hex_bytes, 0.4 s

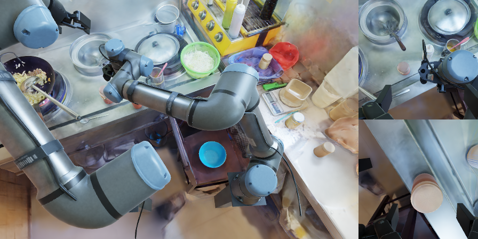R -254 872 608, 0 100 0, 13 0 99, 74. L -344 453 557, 2 89 46, 100 -1 -4, 88. Camera 999, -1 89 46, 100 1 0

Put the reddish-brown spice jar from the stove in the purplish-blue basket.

7E18119E68008008002A0800800800800800800000
